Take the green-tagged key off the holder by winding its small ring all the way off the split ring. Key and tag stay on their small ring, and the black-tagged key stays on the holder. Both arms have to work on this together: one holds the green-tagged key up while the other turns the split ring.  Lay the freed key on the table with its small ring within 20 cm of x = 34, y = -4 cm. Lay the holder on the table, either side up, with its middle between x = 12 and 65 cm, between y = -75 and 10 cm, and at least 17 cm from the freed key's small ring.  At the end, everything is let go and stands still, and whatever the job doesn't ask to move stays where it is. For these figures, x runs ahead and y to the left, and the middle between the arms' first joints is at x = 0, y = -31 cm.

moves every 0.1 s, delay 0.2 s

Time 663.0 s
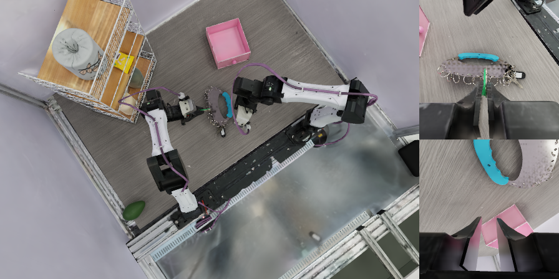C584 R529769325467594508410466526026 L492763310593526525528494404004

R496492496491524521500 L515470508504500499497
R494492495490524521500 L512474508504500499497
R493492495489523521500 L509476508505500499497
R492491494488522522500 L509477507505500500497
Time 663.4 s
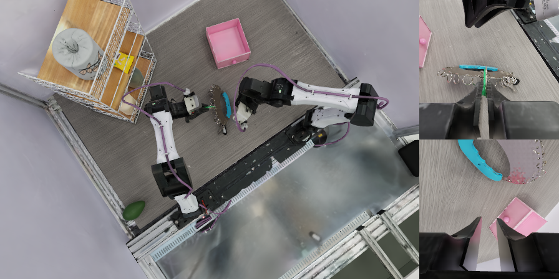C584 R529766324454588511424454547026 L497756311593527525528493404003

R490491493487521523500 L510475507506500500497
R489491491486521523500 L510474507507500500497
R487490491485520523500 L510473507507501500497
R485490490484519524500 L509474507507501500497
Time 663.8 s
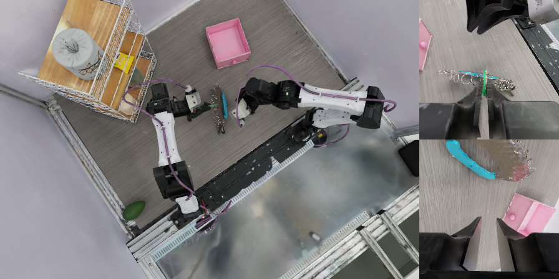C584 R528764324442580513444449565026 L499752311593527525529490405003

R484489489484518524500 L507479507507501500497
R484489487483517525500 L506484505506501500497
R482487487483516525500 L505487504507501500497
R482486487482516525500 L504487504507501500497
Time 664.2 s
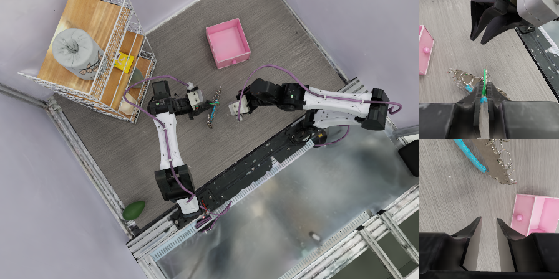C584 R525763322431571515466450580026 L500748312593527525529490405003

R481485487481515526500 L504487504508501500497
R481483487481515526500 L504487504508501501497
R482482487480514526500 L504488503507501500497
R481481487480513527500 L503492502505501500497
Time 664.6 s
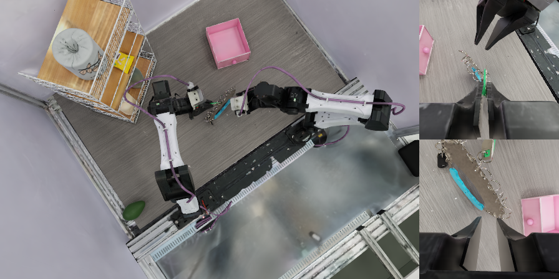C584 R522761319422560515486459590026 L500748313593527526529491405003

R482480488480512526500 L501497502
R484481489482510524500
R486480490484508522500
R487481491486507521500
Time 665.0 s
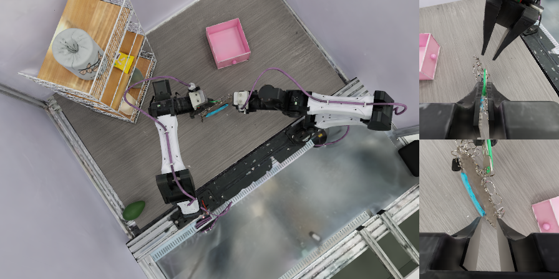C584 R519759316415550515501473596026 L501745313593526527529497404003

R489482491487506520500
R490482491487506519500
R492483492489505517500
R494484495492505514500
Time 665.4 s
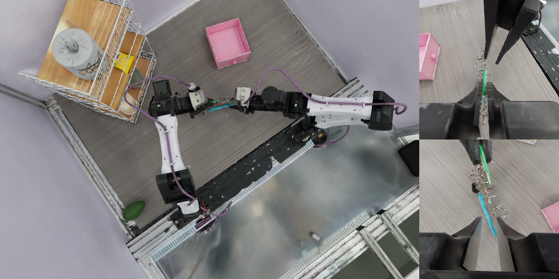C584 R516756314410540515510488599026 L501745313593526527529497404003

R496486497495504512500 L500502500
R497489499498503509500 L500503500
R499491500499503508500 L500503500
R499492500500503507500 L500502500
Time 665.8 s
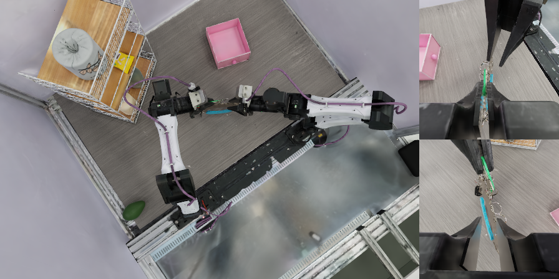C584 R514754312407533514514498599026 L501744313593526527529497404003

R499493500500502506500
R499493500500502505500
R499493501500502505500
R499494501500501503500
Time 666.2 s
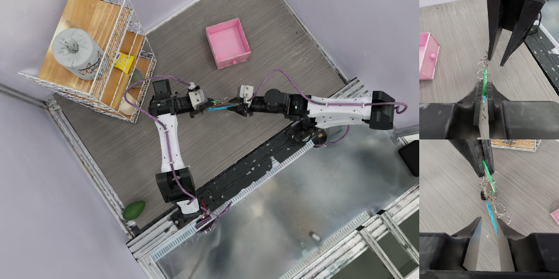C584 R514754312406531515515499599026 L501745313593526526528496404003

R500498500
hold
hold
hold
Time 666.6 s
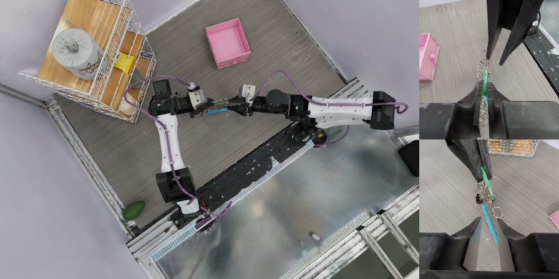C584 R514752312405527516517499599026 L501745313593526526528496404003

hold
hold
hold
hold
